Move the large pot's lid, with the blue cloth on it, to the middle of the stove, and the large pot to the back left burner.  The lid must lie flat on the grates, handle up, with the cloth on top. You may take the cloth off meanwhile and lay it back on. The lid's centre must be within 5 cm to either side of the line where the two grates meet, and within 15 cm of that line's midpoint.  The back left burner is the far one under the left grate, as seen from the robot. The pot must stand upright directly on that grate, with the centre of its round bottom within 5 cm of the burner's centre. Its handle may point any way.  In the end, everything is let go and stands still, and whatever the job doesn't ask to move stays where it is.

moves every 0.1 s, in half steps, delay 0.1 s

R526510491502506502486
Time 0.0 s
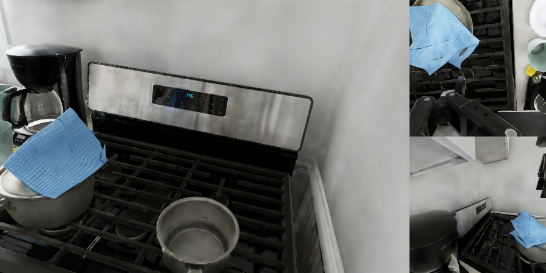C525 R384527392518598497410517540087e342464277

R555518483503512507486
R566522479503516507489
R579528475504518509500
R580530476504518511500
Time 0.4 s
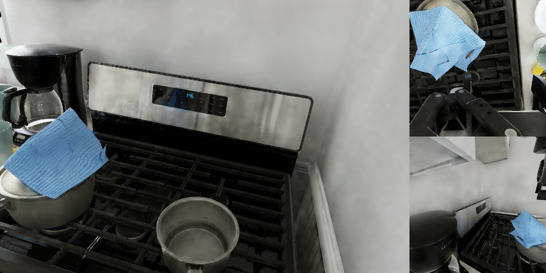C525 R392530389515599496413515546073e343464278

R584532476506518511500
R565526483506512509500
R565528483506512511500
R567528481506514511500
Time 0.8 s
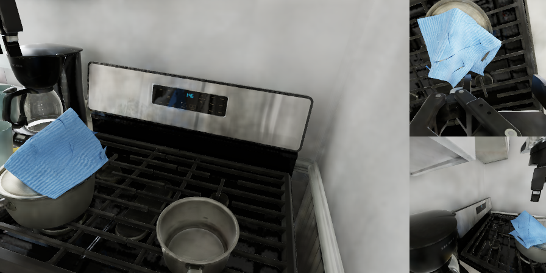C525 R404534385511599496417511554073e345464279

R578530479506516511500
R565526483506512509500
R567528483506514511500
R569530483506514511500
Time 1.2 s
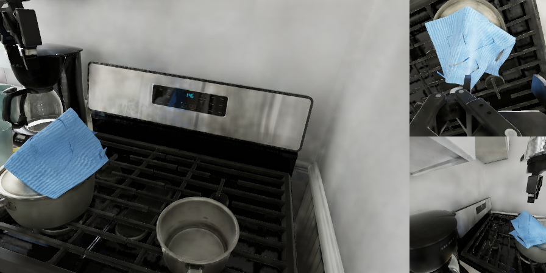C525 R414538381506600497422507562073e347464281

R575530481506516511500
R566526485506512509500
R559526492505508507500
R548526495505504505500
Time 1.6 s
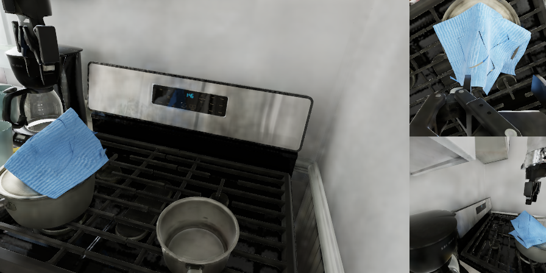C525 R424543377502600497427503568073e350464283

R541524500
R535522501
R531518500
R527514499
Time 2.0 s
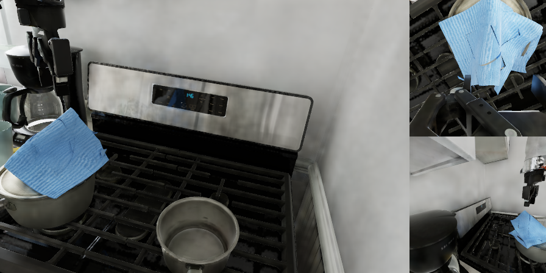C525 R429547376501600498428502569073e352464286

R522512500
R520510500504500503500
R520512500
R520512500
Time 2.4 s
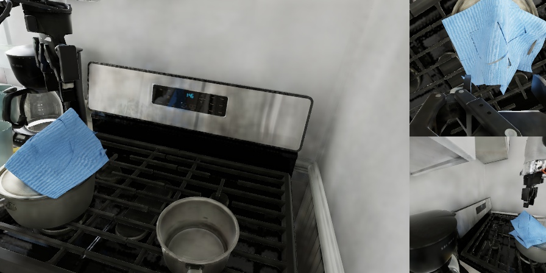C525 R432548375501600497428502569073e353464287

R518508502
R514504503
R509502504
R507498506
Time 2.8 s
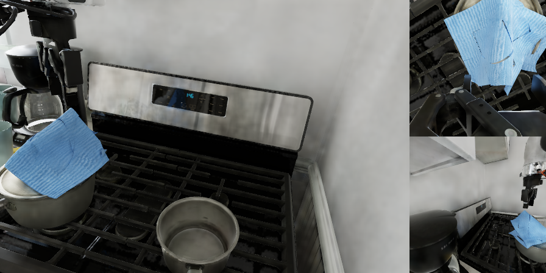C525 R433550375500600497428502570073e354464287

R507498506
R505498503
R506498501
hold
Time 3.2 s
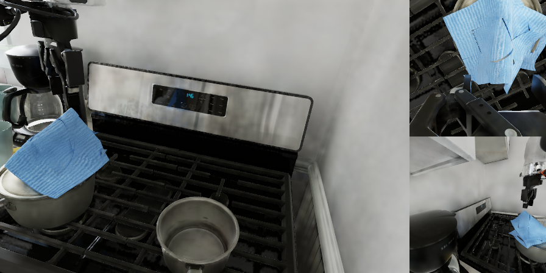C525 R434550375500600499428501569073e354464287

hold
hold
hold
R502524502
R502546502500498500500
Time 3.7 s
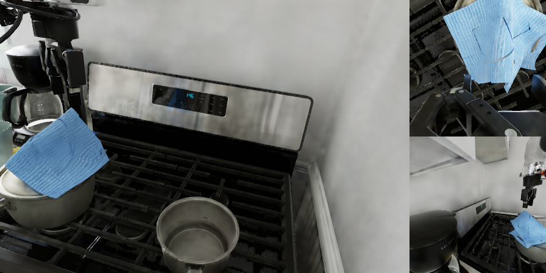C525 R434550376500600499428500569073e354464288

R502560502
R498552498
R495548495
R493538493
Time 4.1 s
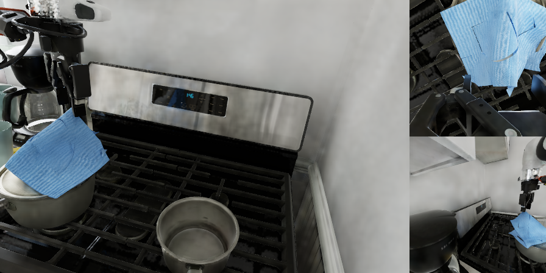C525 R435557377500600499427501568073e356464290

R491534492
R492532490
R492530490
R492528490
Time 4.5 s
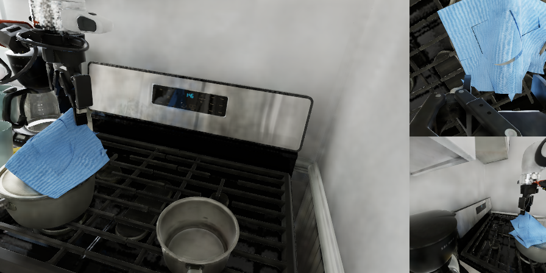C525 R436561377500600499427501568073e357464291

R491526492
R491526492
R491522492
R492518490500498500460
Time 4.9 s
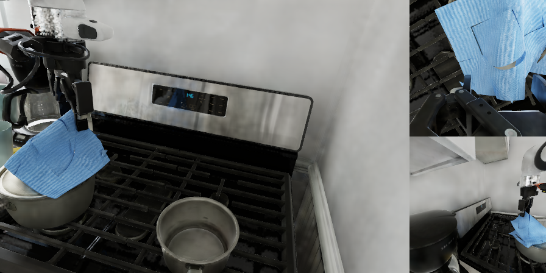C525 R436564377500600499427500568073e357464292

R490514490500498500460
R490510488500498500460
R490510488500500500460
R490510488500500500460
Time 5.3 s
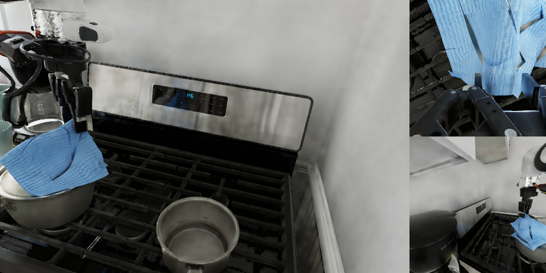C525 R436564377500600499427500568042e357464292

R490508490500500500460
R492504488500500500463
R492502488500500500465
R492502490500500500465
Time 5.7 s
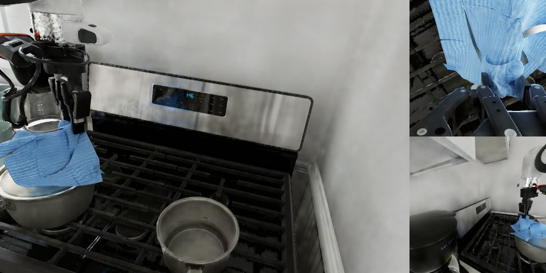C525 R435565377500600500427500568035e357464292

R494502491498500502465
R495502493
R499502496
R499502496
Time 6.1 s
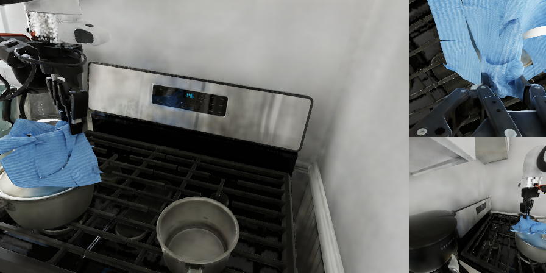C525 R435565376500600500427500568035e356464291

R499502496
R499502496
hold
hold
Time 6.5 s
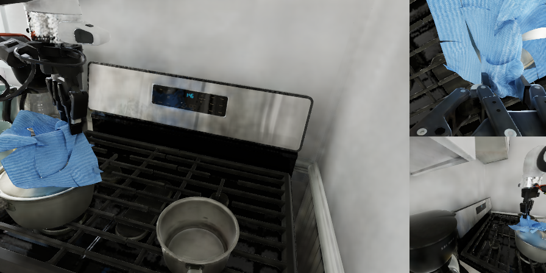C525 R435565376500600500427500568035e356464291

hold
hold
hold
hold
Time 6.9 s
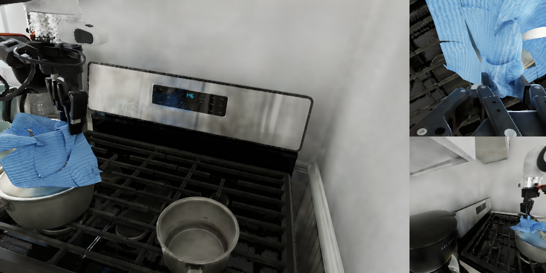C525 R434565376500600500427500568035e356464291

hold
hold
R504464501
R504428501
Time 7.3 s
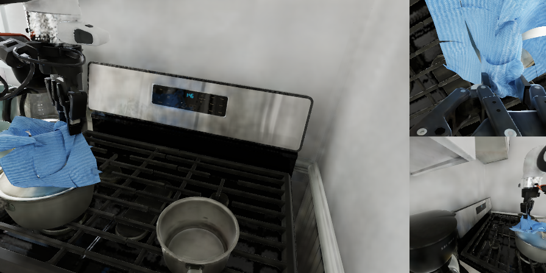C525 R434565375499600499427500568034e356464290

R507392516
R513364535505498495490
R517380567506498493490
R517408595507498493490
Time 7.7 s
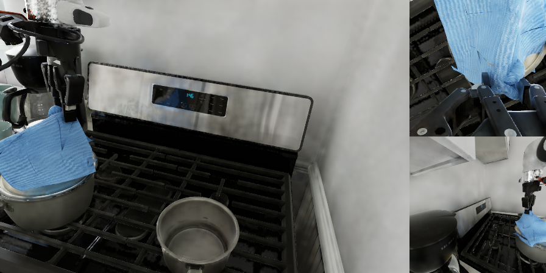C525 R434553375497600497427500568034e356464290

R512440602505500495490
R513470617
R515488628
R515494636
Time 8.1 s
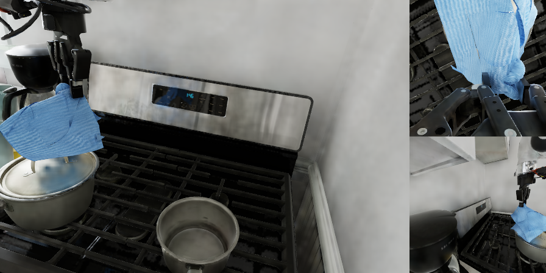C525 R435548385499600497425501567034e359465295

R513492617504504499490
R513488619506504499490
R512486623506504499490
R510484633506504499490
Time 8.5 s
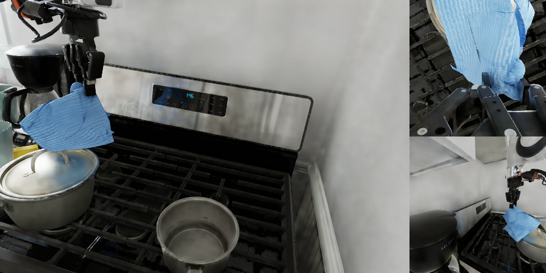C525 R437550397499600497425502566033e364467305

R507484616506504499490
R508486620506506499490
R509488624506506499490
R509488635508506500490
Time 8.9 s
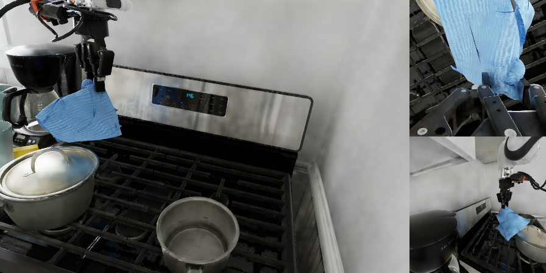C525 R438551409500600496425502566033e369470314

R507488618508504500490
R505504617508504500490
R505516615506504499490
R503526617506506499490
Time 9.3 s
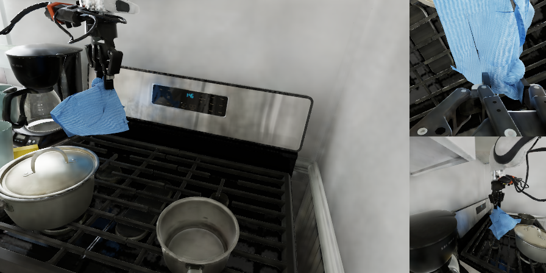C525 R439554421500600496425502566033e373475322

R501544604506506499490
R500560590508504500490
R501566576508504500490
R503570566511504498490
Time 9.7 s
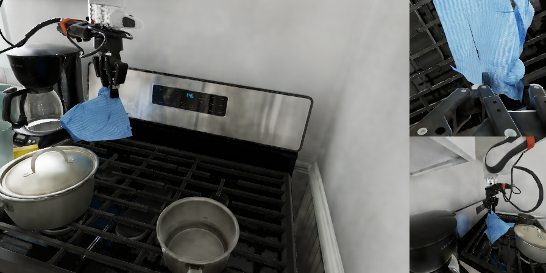C525 R439565428499600494425503566033e377481330

R501570557511506498490
R498566551513506497490
R495546544513506497490
R492538539513504497490
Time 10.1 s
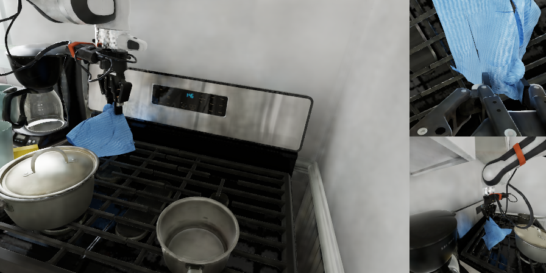C525 R441577430499600494425503566033e379485334

R490528537513504497490
R490524537511504496490
R492520537511504498490
R492516537511504498490
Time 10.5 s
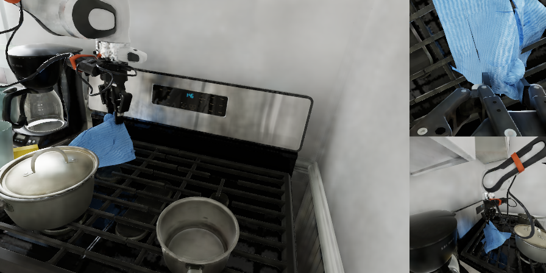C525 R440583430498600494425503566033e380486335

R494514540513504497490
R494510540513506497490
R492510537513506497490
R492508537513506497490
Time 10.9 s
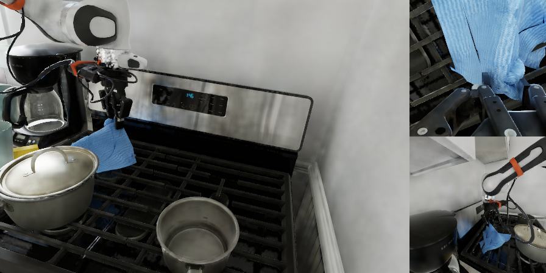C525 R440587431499600494425503566033e380487336

R492506537511504496490
R492500537511504498490
R492496537511504498490
R494492538513504497540
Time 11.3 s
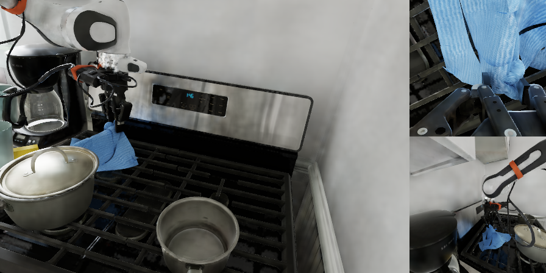C525 R440589430498600494425503566033e380487336

R494488538513504497540
R494488538513504497540
R492488537511504498540
R492490529509504498537
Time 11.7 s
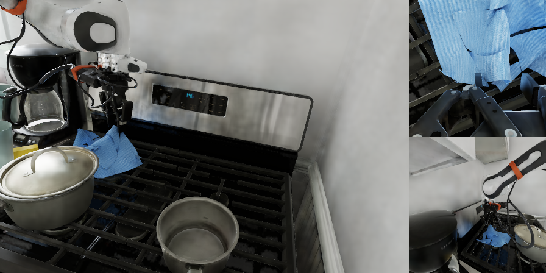C525 R440589433499600497425502567059e380487336

R494492521506504499528
R498494512504502499519
R499494504502502500510
R500496500
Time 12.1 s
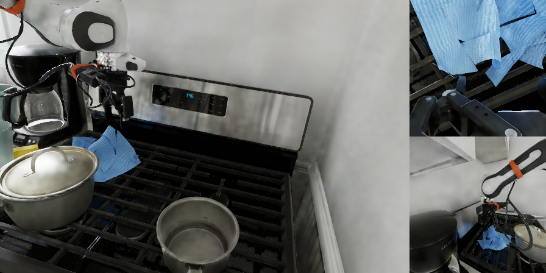C525 R440588435500600500427500568087e380487336

R498496498
R500496498
R500496498
hold
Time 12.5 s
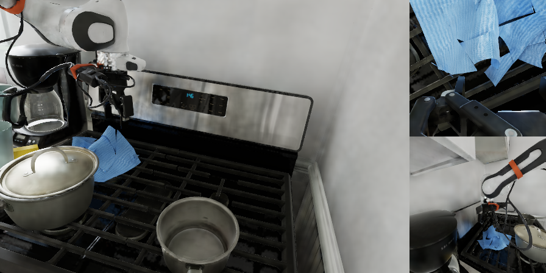C525 R440588435500600500427500568087e380487336

hold
hold
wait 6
R498464498
R498426498
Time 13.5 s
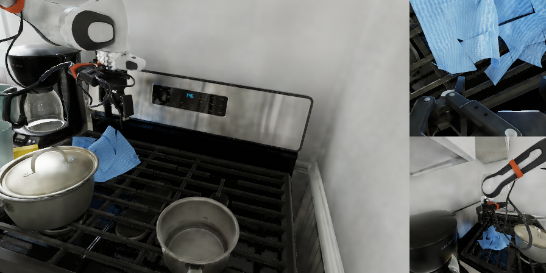C525 R439587435500600500427500568087e380486335

R500382492
R498352487
R490358459500502500466
R483378433500502500466
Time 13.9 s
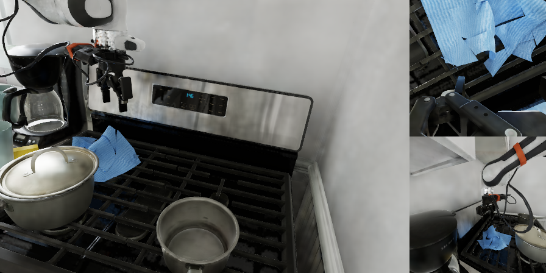C525 R439569433500600500427500568084e377482331

R479424414500502500469
R475464401500502500479
R471492392500500500488
R475504411
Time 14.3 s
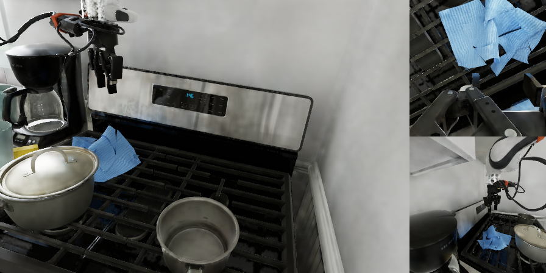C525 R436557422499600499429500570053e372475322

R477508414
R477508412
R476508405505498497500
R481506421
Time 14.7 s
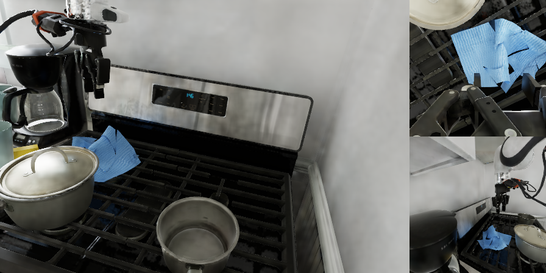C525 R433558409498600498429501571053e367470312

R482504419505496497500
R480504416505496497500
R480504408505496497500
R485504425505496495500
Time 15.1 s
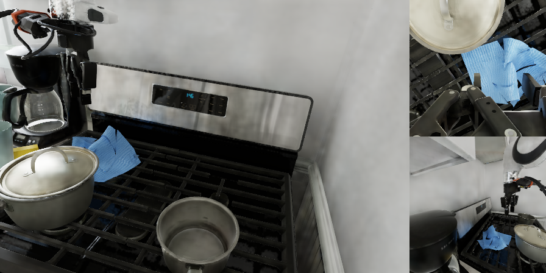C525 R429558397497600497430500572053e362466303

R485506422505496495500
R484508417505494495500
R483510413506494493500
R488508426506496493500
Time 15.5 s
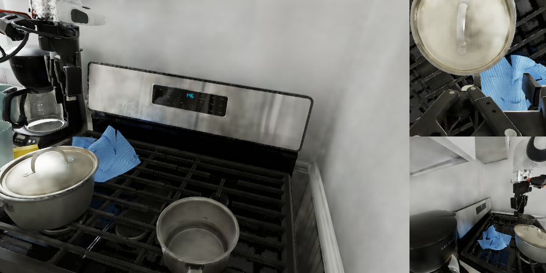C525 R426558386496600498430499572053e357464294

R491512433506496493500
R495518444504494493500
R500522451504494493500
R502522458502494490500
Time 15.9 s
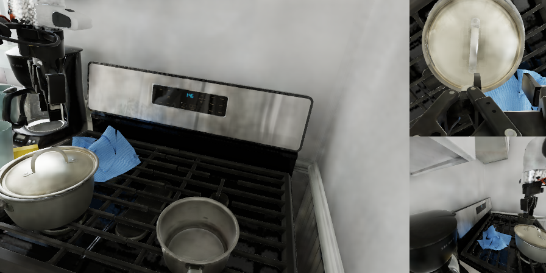C525 R422560377496600499431498572053e352464287

R507518465502494490500
R510514471502494490500
R511510476502494490500
R513508476502494490500
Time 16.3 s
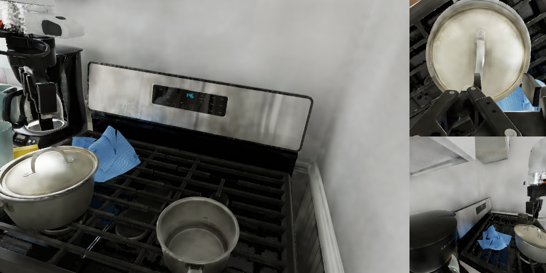C525 R421563373496600499431498572053e350464283

R515508477502494490500
R515508477502494490500
R516506481502494490500
R517504487502494490500
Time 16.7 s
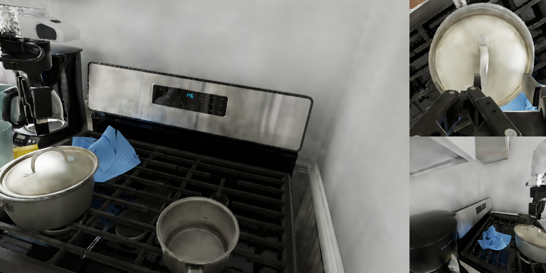C525 R420564370496600499431498573053e349464282

R518500491502494490500
R520500494502494490500
R521500496502494490500
R521500496502494492500
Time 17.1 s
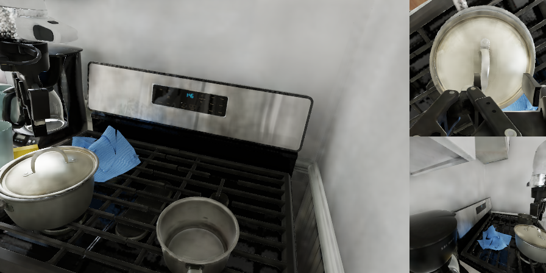C525 R420564370497600499431498572053e349464281

R517500495501494494500
R509500498501496496500
R504500499
hold
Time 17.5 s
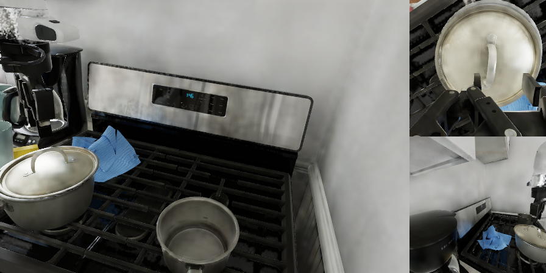C525 R423564369499600500429499571053e348464280

hold
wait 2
R503520496498506500500
R506538493498512500500
R506550491498516500500
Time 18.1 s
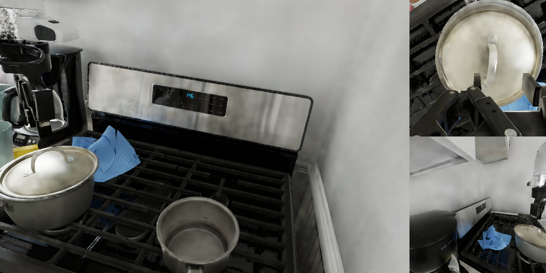C525 R423565369500600500429500571053e348464280

R506542493498514500500
R504538499498510500500
R504532503498508500500
R503530505498506500500
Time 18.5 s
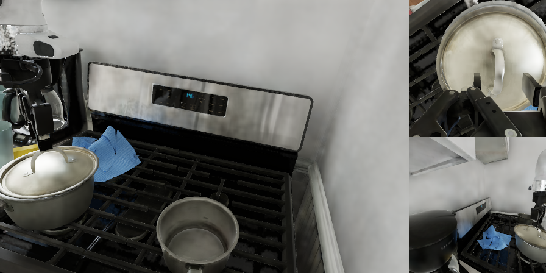C525 R423571367500600500432500573053e349464281

R503530507498506500500
R505528507498506502500
R505528505498506502500
R505526505498506502500
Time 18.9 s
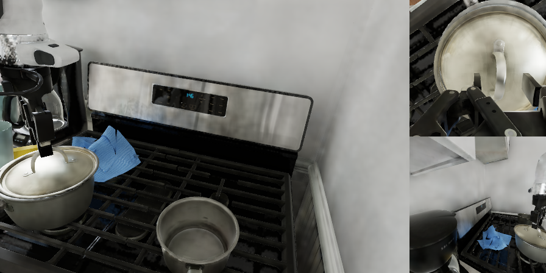C525 R423574367500600500432500573053e349464282

R505526505498506500500
R503520507500506500500
R503514505500506500500
R503508505498506502460
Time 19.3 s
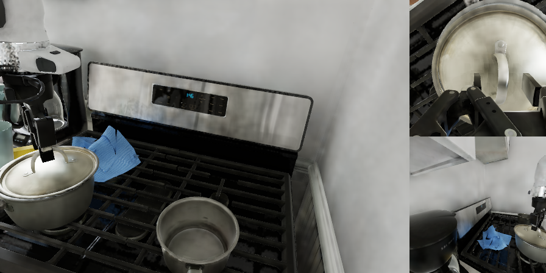C525 R423577367500600500432500573053e350464283

R503506505498506502460
R503504505498506502460
R503504505498506502460
R503504505498504502469
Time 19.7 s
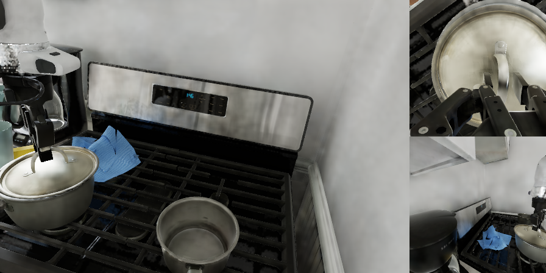C525 R423577367500600500433500574021e350464283

R505502505498504502478
R505500505500502500487
R503500505500502500487
R503500505500500500487
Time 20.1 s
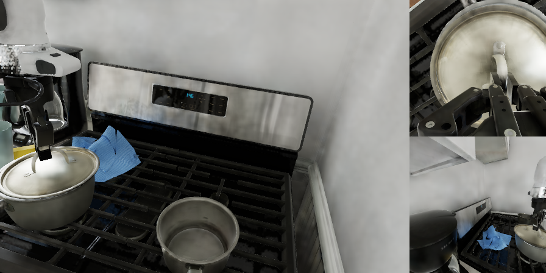C525 R423577367500600500434500575013e351464284

R504500503
hold
hold
hold
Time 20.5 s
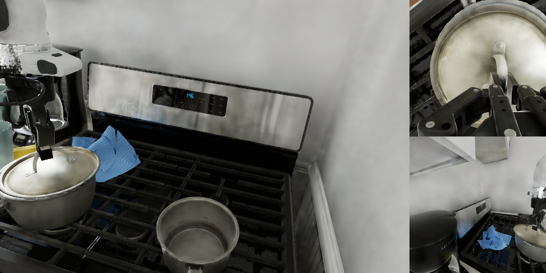C525 R423577368500600500434500575013e351464284

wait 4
R498464500
R498426500
R511402504
R525388509
